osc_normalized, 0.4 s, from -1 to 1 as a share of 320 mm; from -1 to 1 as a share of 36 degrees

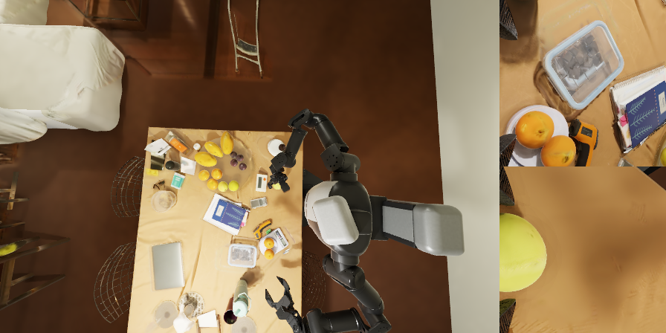R 199 -117 25, -20 35 -92, 87 50 0, 92. L 258 465 199, 49 -42 -77, -64 -76 0, 92. Camera 413 -121 1294, 0 -10 -100, -100 -4 0

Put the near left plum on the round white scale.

[0.022, -0.010, 0.207, 0.007, 0.007, 0.007, -0.87, 0.000, 0.000, 0.000, 0.000, 0.000, 0.000, -1.00]
